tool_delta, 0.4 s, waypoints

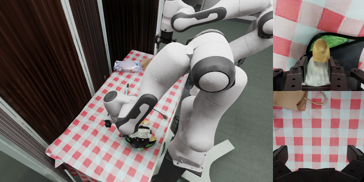R 195 626 950, -1 100 1, 89 2 -46, 85. L -52 853 429, 20 98 -5, 18 1 98, 29. Camera 934, 0 75 67, 100 0 0

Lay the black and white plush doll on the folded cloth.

L507507529498500498471
